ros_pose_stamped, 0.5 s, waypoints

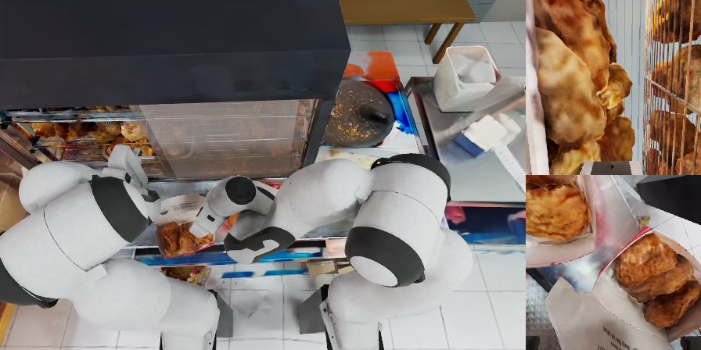R 280 175 190, 21 39 -90, -84 54 4, 78. L 460 404 239, 98 -17 -6, 6 -1 100, 0. Camera -82 33 1100, 46 -2 -89, -4 -100 1
right_pose: {position: {x: 0.2796, y: 0.1752, z: 0.1899}, orientation: {x: -0.465, y: 0.856, z: 0.124, w: 0.187}}
right_gripper: {position: 0.0780}
left_pose: {position: {x: 0.4600, y: 0.4044, z: 0.2388}, orientation: {x: 0.557, y: 0.471, z: 0.441, w: 0.523}}
left_gripper: {position: 0.0000}

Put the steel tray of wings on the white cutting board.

right_pose: {position: {x: 0.2795, y: 0.1751, z: 0.1901}, orientation: {x: -0.465, y: 0.856, z: 0.124, w: 0.188}}
right_gripper: {position: 0.0777}
left_pose: {position: {x: 0.4328, y: 0.4026, z: 0.2360}, orientation: {x: 0.575, y: 0.486, z: 0.425, w: 0.503}}
left_gripper: {position: 0.0780}
